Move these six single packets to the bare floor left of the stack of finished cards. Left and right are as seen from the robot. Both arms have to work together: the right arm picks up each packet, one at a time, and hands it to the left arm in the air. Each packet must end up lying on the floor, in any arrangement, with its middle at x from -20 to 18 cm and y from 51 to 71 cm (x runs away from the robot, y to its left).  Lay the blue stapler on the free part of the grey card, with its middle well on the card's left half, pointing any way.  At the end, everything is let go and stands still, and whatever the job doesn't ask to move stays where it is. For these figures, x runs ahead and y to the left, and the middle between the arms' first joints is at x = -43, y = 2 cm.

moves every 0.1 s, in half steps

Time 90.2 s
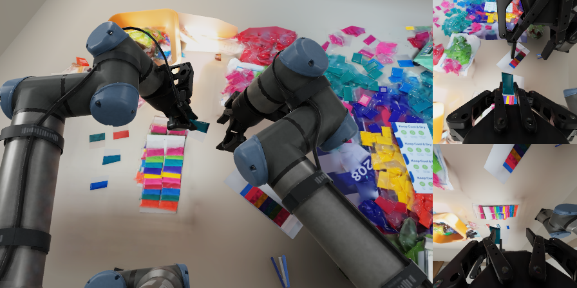C562 R501660342453588501498500400072 L481666358547588497499497400028

L298634639491492489490
L262654624493490485490
L338602574497494489490
L326612552498492487490
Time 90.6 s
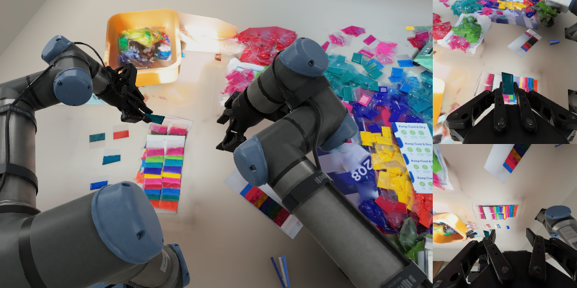C562 R501660342453588501498500400072 L446689377554584496503493400028

L294634533501490482490
L317620527500490483490
L325618501502490483490
L316630481505488480490
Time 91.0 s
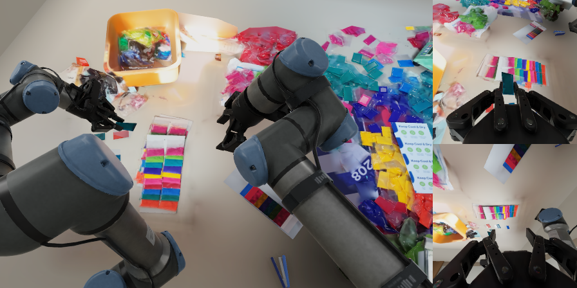C562 R501660342453588501498500400072 L413711380563578500508493401028

L335614481505490483490
L362604465507490484490
L366604452511490486490
L337630433512484481490
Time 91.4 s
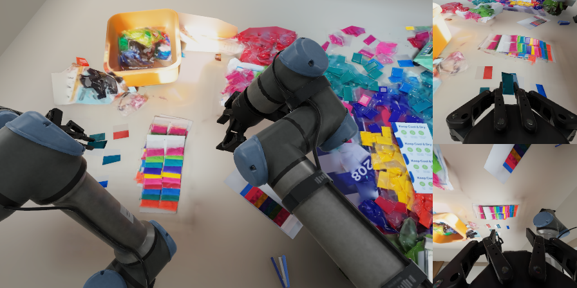C562 R501660342453588501498500400072 L384733373571570509515497401028

L387598442511488486490
L433560460505492491490
L470526482504498496490
L493508496
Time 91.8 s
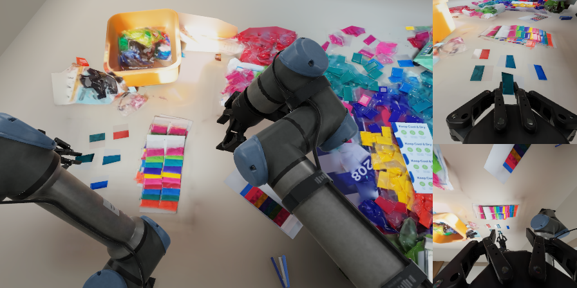C562 R501660342453588501498500400072 L372743366574566514519500402028

hold
hold
hold
R512510514499506499500
R544538556496522493500
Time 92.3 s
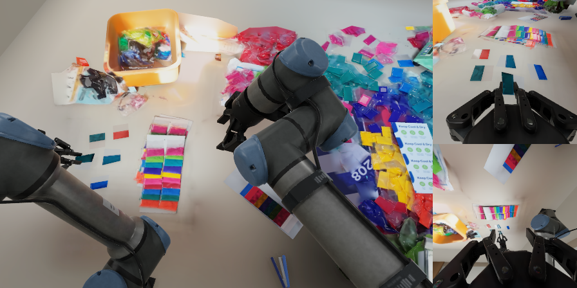C562 R502661344453588501496499400072 L372743366574565514519500402028

R596582611488546486500
R655624656483570481500
R713658679477588478500
R653608618484560485500
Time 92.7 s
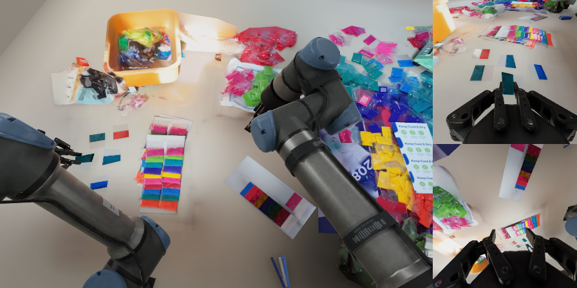C562 R530683370466594508454491411072 L372744366574565514519500402028

R685624610483566483500
R736650606481578479500
R713634593484570482500
R721634564484568482500
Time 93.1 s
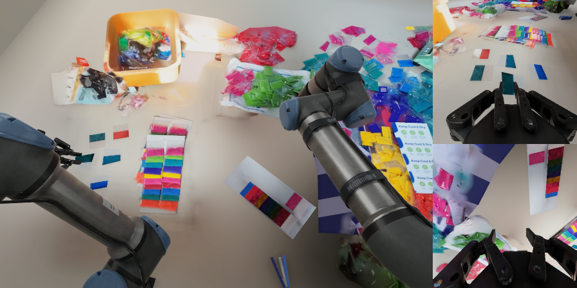C562 R567707388481598509421490439072 L372744366574565514519500402028

R749648544483576483500
R721630535484566485500
R698616510487558488500
R691612494488556486500
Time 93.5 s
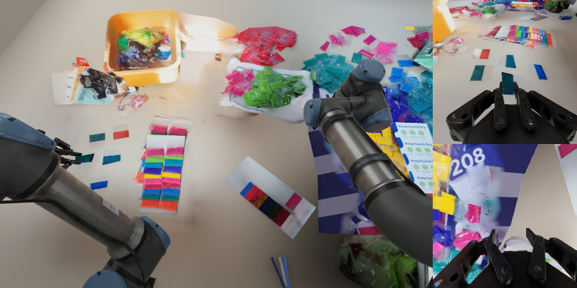C562 R606731392493600504403494476072 L372744366574565514519500402028

R726632484487564485500
R638580483493540490500
R561534492496516496500
R514506500
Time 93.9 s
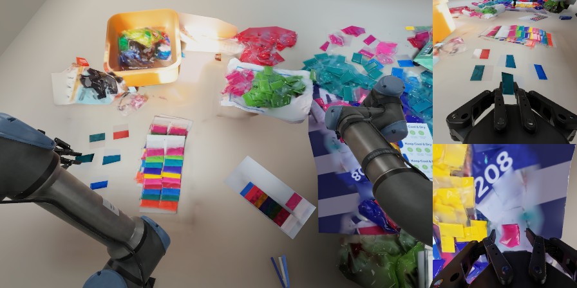C562 R630745390500600500400500500072 L372744366574565514519500402028

hold
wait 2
R501502501
R500504500 L500502500
R500506500 L500504500
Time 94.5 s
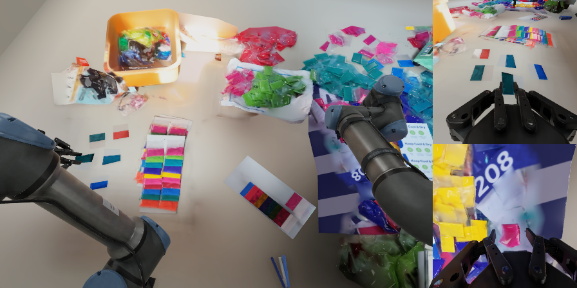C562 R630745390500600500400500500072 L372744366574565514519500402028

R500506500
R501508499 L500504500
R501508499
R501508499 L500504500
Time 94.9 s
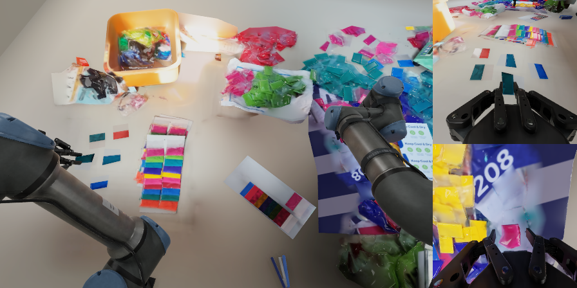C562 R630746390500600500400500500072 L372744367574565514519500402028

R501506499
R501506499 L501504499
R501506499
R501508499 L501504499
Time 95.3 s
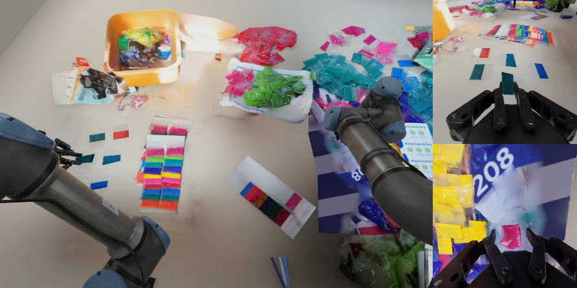C562 R630747390500600500400500500072 L372745366574565514519500402028

R501508499
R501506499
R501502499500500500460 L501502499500500500529
R501500499500500500460 L501502499500500500529
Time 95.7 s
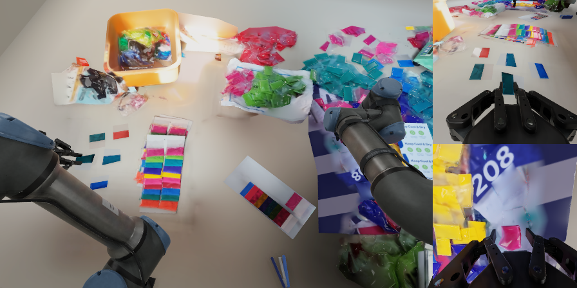C562 R630748390500600500400500500062 L372745366574565514519500402032

R501500499500500500460 L500500500500500500529
R500500500500500500460 L500500500500500500519
R500500500500500500460 L500500500500500500506
R500500500500500500460
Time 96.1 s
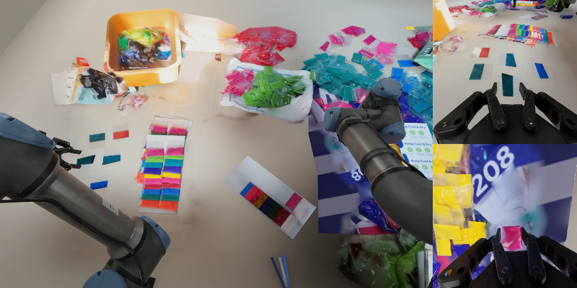C562 R630748390500600500400500500048 L372745366574565514519500402056

R500500500500500500460
R499476499 L500476500
R499452499 L503452500
R463426484504488504490 L535424492499502504527
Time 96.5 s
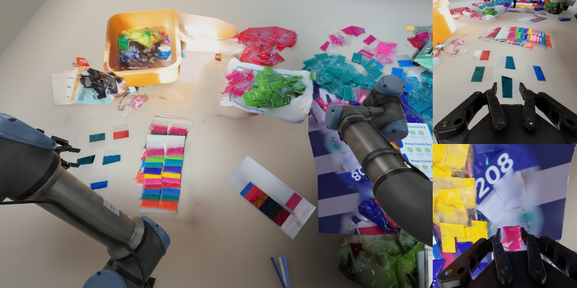C562 R629743389500600500400500499048 L372740366574565514519500402057

R429418470509474505490 L569418486500504508527
R397420457510464510490 L597418479499506510525
R396424458510462510490 L600422479499506510511
R393426456510462510490 L601426478499506510500
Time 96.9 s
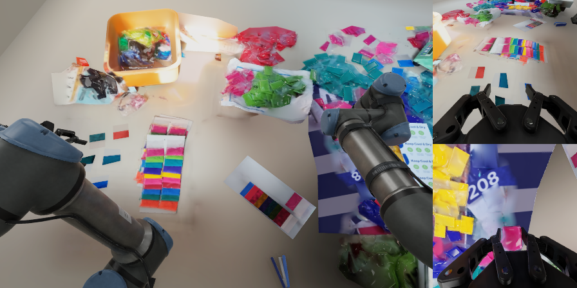C562 R613729382494600505403495478048 L389726363571570511516500401083

R393426456510462510490 L604426478499506510500
R393426456510464510490 L601428478500504508500
R393428456510464510490 L604426478500504508500
R393428453510464510490 L601426478500506508500
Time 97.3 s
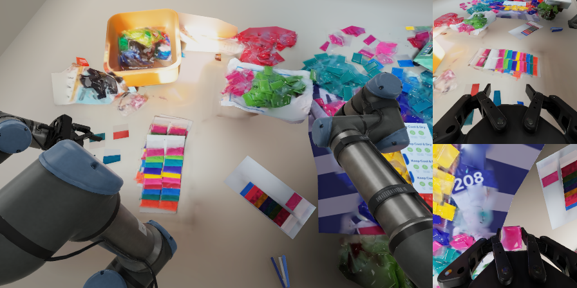C562 R596718375487599508409492459048 L405714359568573510514501401083

R393428453510462510490 L604426478499506510500
R394426454509462508490 L601428478499506510500
R393426453509464508490 L604428478499506510500
R393428453509464508490 L604426478499506510500
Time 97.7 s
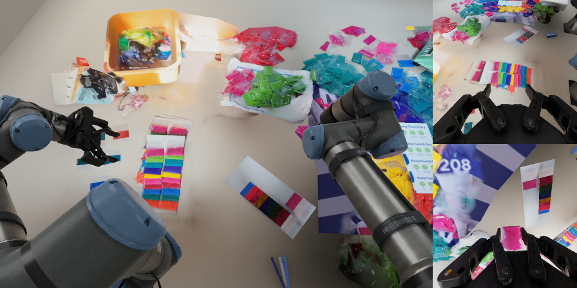C562 R574703365479597511424490436048 L426699355563578506509501400083

R394428451510464510490 L604426478499506510500
R394428451510462510490 L603426476500506508500
R394428451510464510490 L603428476500506508500
R393428453509462508490 L604426478502506510500
